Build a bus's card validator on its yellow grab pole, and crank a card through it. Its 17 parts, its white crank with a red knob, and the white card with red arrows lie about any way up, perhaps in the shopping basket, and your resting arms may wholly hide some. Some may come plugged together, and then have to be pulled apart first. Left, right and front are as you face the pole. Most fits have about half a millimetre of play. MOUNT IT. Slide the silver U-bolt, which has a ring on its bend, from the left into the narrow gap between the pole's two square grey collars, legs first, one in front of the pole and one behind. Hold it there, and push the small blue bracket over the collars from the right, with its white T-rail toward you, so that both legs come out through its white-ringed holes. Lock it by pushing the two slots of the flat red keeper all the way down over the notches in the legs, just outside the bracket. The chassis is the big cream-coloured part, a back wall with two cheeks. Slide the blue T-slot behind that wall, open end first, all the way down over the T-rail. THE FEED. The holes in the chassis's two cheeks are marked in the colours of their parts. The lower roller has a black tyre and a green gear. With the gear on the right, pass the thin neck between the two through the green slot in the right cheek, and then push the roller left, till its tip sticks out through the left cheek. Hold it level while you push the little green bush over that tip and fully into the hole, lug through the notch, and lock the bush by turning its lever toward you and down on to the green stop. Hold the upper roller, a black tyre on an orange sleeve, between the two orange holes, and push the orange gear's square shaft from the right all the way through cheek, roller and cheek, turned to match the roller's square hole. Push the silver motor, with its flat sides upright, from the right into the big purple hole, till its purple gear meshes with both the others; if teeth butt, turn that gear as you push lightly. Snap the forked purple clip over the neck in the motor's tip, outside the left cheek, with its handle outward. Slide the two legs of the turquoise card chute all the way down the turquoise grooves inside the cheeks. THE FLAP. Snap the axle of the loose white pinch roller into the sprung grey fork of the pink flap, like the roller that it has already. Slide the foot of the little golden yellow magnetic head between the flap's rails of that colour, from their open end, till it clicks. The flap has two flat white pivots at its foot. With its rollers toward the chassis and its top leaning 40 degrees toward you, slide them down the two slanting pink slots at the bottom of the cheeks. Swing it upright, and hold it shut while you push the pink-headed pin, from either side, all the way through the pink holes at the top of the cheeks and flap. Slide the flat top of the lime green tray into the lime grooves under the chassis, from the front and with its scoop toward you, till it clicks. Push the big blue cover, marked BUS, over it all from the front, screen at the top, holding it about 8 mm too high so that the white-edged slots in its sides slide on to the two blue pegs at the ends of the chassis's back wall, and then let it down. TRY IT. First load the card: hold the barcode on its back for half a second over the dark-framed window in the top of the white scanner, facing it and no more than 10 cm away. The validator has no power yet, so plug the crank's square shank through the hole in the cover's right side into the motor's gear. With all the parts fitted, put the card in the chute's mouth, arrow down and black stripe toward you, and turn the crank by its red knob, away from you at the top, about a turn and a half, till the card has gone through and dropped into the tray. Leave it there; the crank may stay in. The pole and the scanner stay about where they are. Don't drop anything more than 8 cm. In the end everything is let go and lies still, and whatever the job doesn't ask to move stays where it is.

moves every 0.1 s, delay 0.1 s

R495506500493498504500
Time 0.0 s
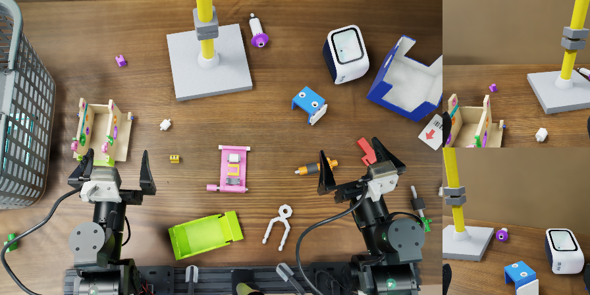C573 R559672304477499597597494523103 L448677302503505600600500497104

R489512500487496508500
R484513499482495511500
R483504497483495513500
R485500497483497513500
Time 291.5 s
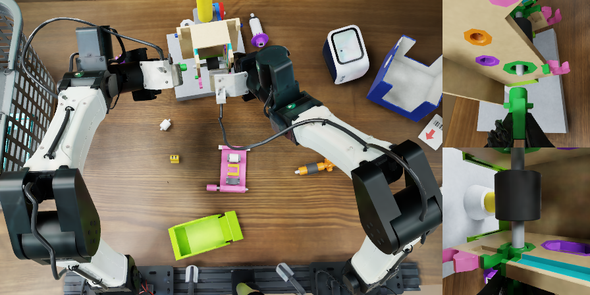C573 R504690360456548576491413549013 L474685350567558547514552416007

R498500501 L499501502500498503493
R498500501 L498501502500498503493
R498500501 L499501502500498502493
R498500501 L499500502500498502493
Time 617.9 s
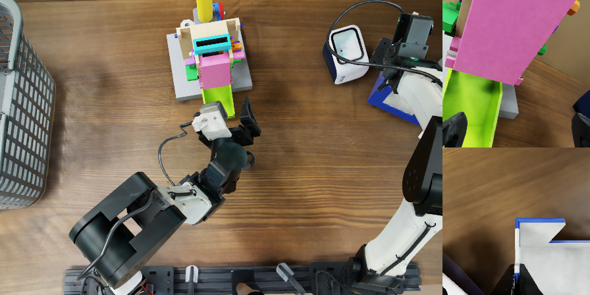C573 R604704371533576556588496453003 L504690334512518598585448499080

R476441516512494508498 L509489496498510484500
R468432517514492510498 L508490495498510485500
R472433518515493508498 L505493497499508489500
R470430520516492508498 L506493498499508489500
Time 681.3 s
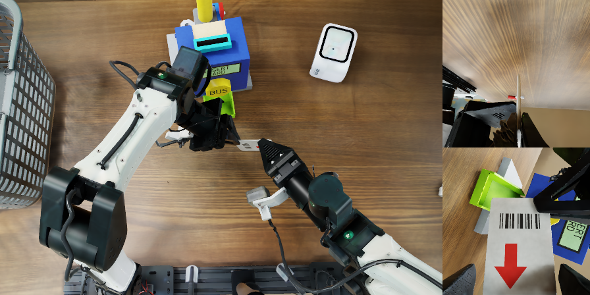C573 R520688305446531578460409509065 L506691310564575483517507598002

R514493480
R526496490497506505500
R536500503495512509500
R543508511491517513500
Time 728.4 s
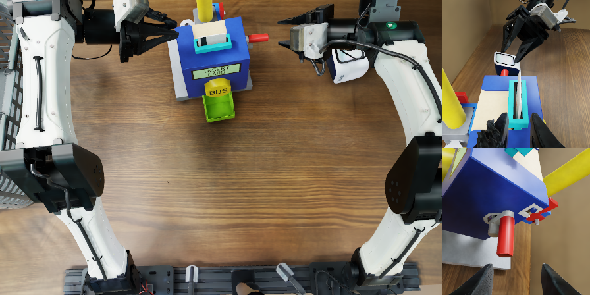C573 R526667361414541530489428568038 L479644348594528517517502402016

R488512504501495501500
R490511504500496501500
R490512504499496501500
R490512504499496501500
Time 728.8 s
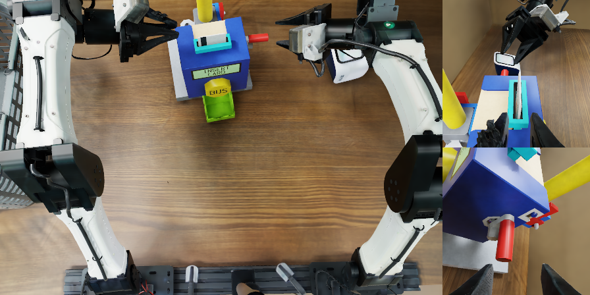C573 R525667361413541529488427567038 L479644348594528517517502402016

R492511503499497500500
R495506501
R498500501
R499498501
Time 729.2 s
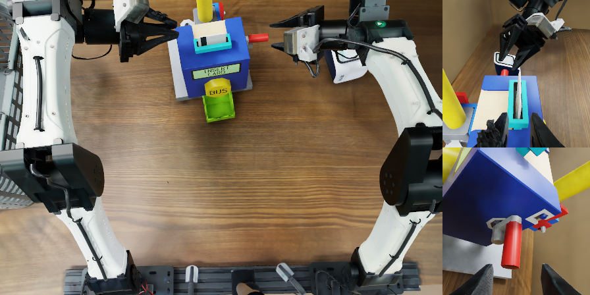C573 R523670362413541527487427567038 L479644348594528517517502402016

hold
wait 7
R498505500
R496509500
R494513501
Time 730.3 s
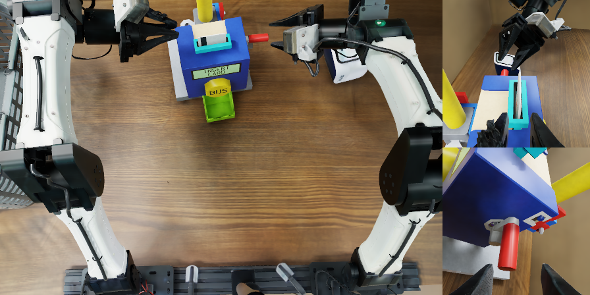C573 R522669362412540527486426566038 L479644348594528517517502402016

R493518499
R493520499496501500500
R493520499495502500500
R494517500495502500500
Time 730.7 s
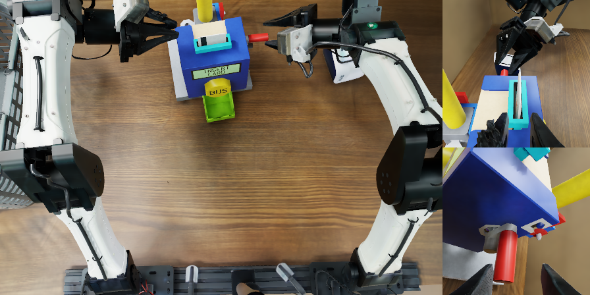C573 R519671363412538527486424563038 L479644348594528517517502402016

R495516499494502499500
R495516500495503499500
R495515501496503499500
R498514501496503499500
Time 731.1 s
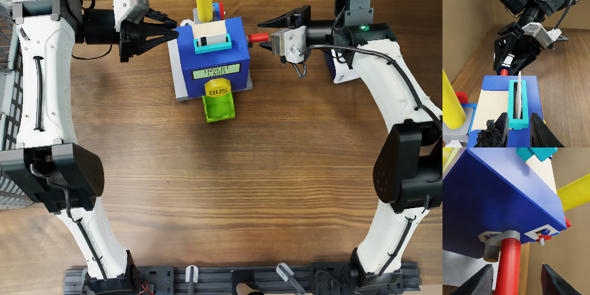C573 R516672364411538526486424564038 L479644348594528517517502402016

R500515499495503499500
R503514499495503498500
R503513499495503498500
R503512499496502499500
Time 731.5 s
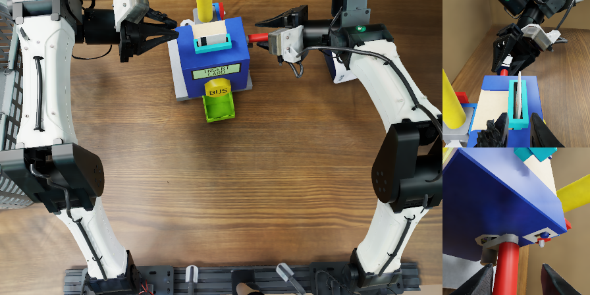C573 R516673364411538526487425565038 L479644348594528517517502402016

R502511499496502499500
R502511498497502499500
R502507499
R501503500
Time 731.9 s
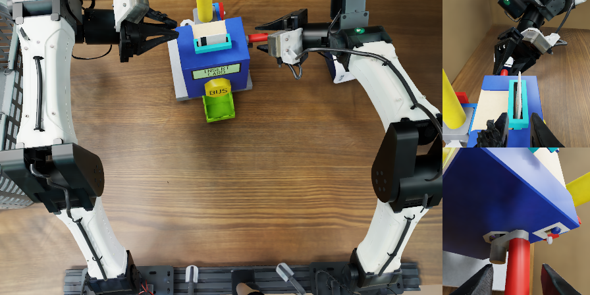C573 R516676363412540526487427567038 L479644348594528517517502402016

hold
hold
hold
hold
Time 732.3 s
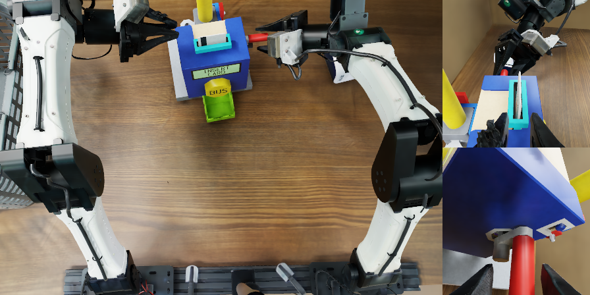C573 R516676363412540527487427567038 L479644348594528517517502402016

R500498500500500500462
R500498500500500500462
R500498500500500500484
R500498500500500500485
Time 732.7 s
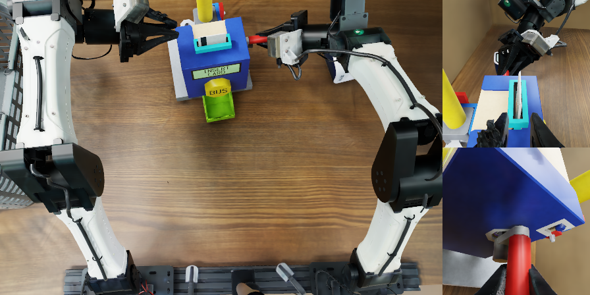C573 R516676363412540527487427567016 L479644348594528517517502402016

R500498500500500500485
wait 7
R501498501
hold
R500498501
hold
hold
hold
R499496504
R497493507
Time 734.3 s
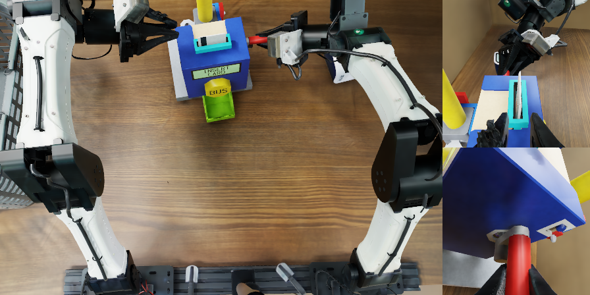C573 R516676363413541527487428568015 L479644348594528517517502402016

R496495513
R494497517
R494501517
R495504517502498502490
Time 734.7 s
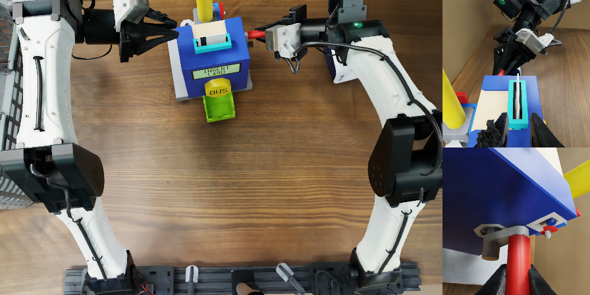C573 R515676368413542527487428568015 L479644348594528517517502402016

R495508514
R496511512
R496515509
R497518506
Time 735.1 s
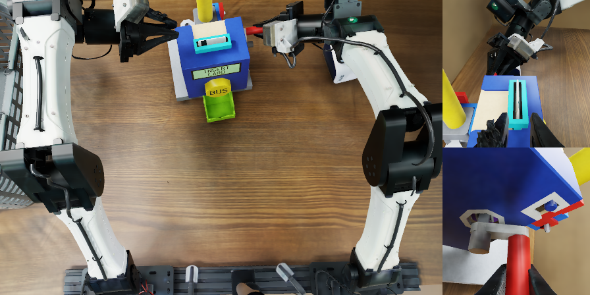C573 R515680371413542527487428568015 L479644348594528517517502402016

R498519502
R500522499
R502525495
R503526492
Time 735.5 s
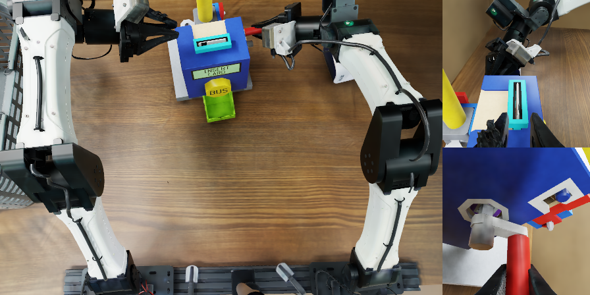C573 R514682372412539528487425565015 L479644348594528517517502402016

R504525490497500500490
R503520490496500500490
R503514489497500501490
R503510489
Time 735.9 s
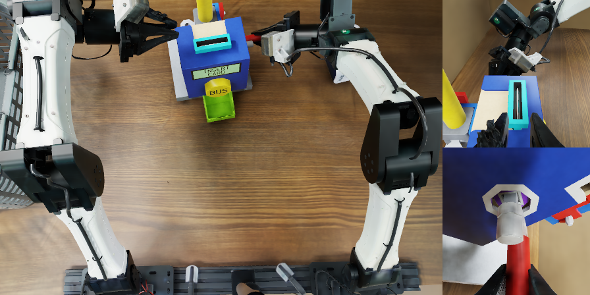C573 R514687371412540528487426566015 L479644348594528517517502402016

R504509487
R505507487
R504505489
R504503491
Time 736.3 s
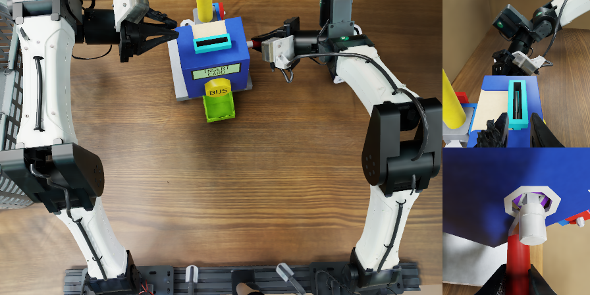C573 R515689368412539527487426566015 L479644348594528517517502402016

R504502493
R503501494
R503501495
R503501494
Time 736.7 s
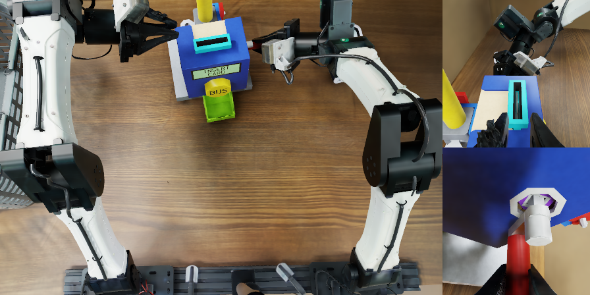C573 R515689368412540527487426566015 L479644348594528517517502402016

R503501496
R503500498
R502500499
hold
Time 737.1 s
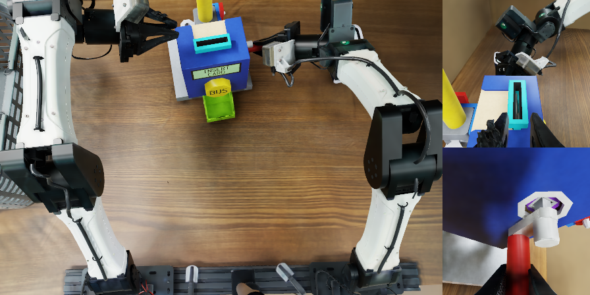C573 R515690366412540527487427567015 L479644348594528517517502402016

hold
hold
hold
R501501495
R502502491
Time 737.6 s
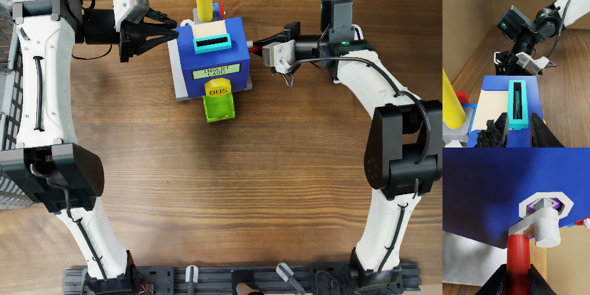C573 R515690366412540527487427567015 L479644348594528517517502402016

R502502486
R503502483
R503499482
R502497481
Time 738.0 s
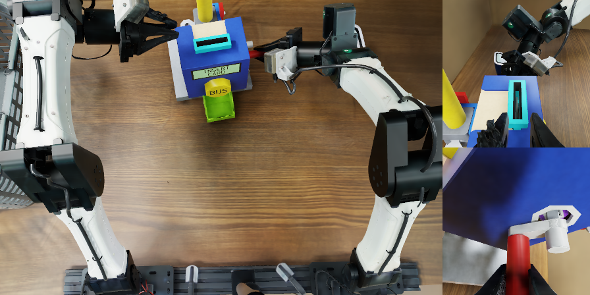C573 R516689361412539528488426566015 L479644348594528517517502402016

R502494483
R502492484
R501490487497498500490
R500487489497498500490
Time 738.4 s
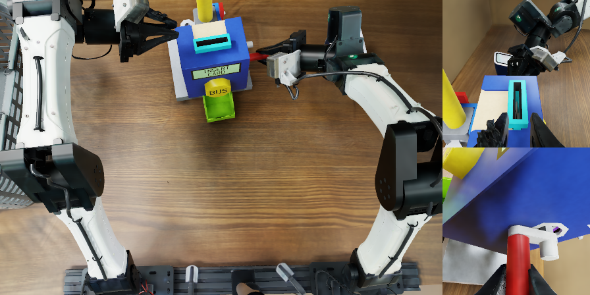C573 R517684358413540530488425565015 L479644348594528517517502402016

R498484492497497501490
R496479495499496502490
R494476500500496503490
R493473504501495503490
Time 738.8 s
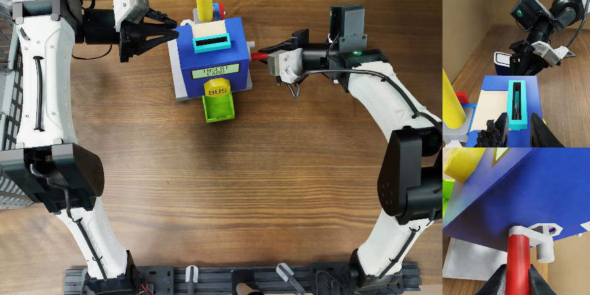C573 R518683358415543529487429569015 L479644348594528517517502402016

R492472510503495504490
R492474515504496504490
R491482518503496504490
R491488520502496504490
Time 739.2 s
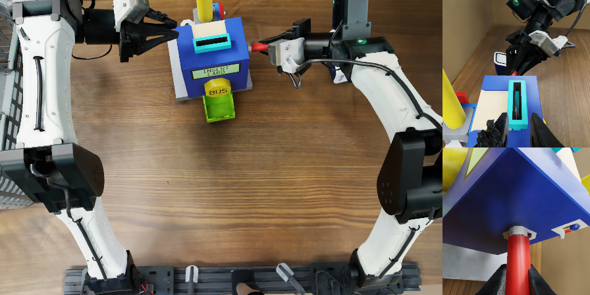C573 R517676361415543529487429569015 L479644348594528517517502402016

R491492522502496503490
R490498522501496503490
R490503521501496503490
R490507520501496503490
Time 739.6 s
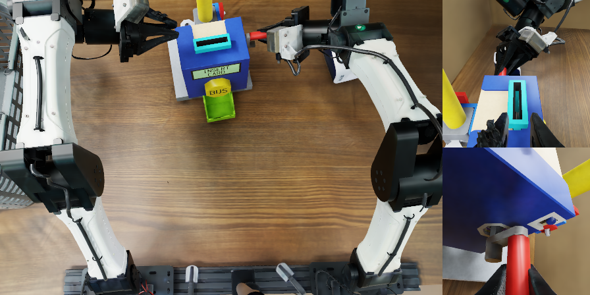C573 R516675367414542529487428568015 L479644348594528517517502402016

R491512517501496503490
R491515515501496502490
R492519511501497502490
R493523509501497502490
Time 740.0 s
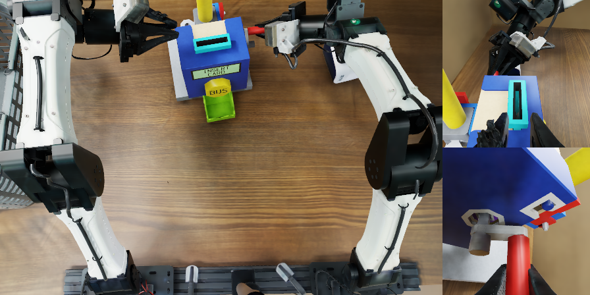C573 R516679371414542529488427568015 L479644348594528517517502402016

R494524504500497502490
R496527500
R498529495
R500532491497498500490
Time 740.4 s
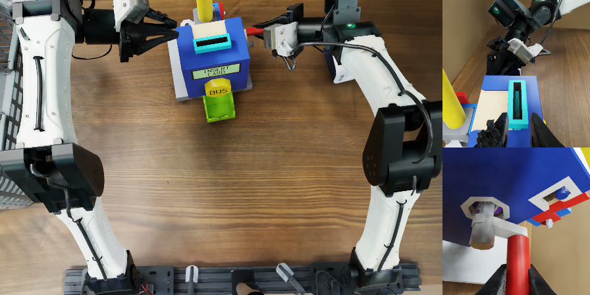C573 R515682372413539529488425565015 L479644348594528517517502402016

R500529487496498500490
R500522485497498501490
R500512488
R501507494
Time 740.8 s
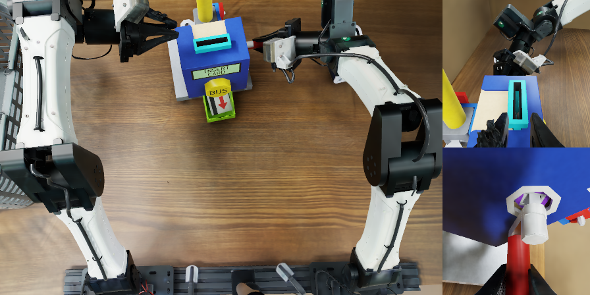C573 R515689367412539527488427567015 L479644348594528517517502402016

R502505495
R502504494
R502504492
R501503492
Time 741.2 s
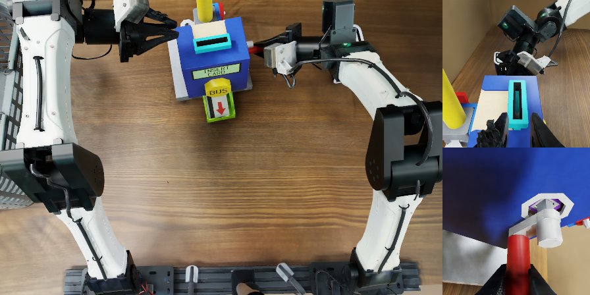C573 R516690365412539527488427567015 L479644348594528517517502402016

R501503494
R501503496
R501503499
R500503500
